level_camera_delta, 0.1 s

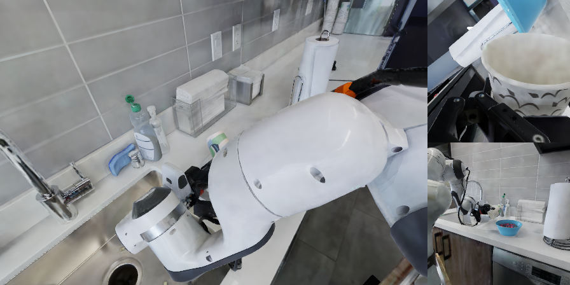R 19 429 453, 69 -2 73, -42 81 41, 78. Camera 700, -4 64 76, 100 5 0

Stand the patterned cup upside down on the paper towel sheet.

R494511484543503536499
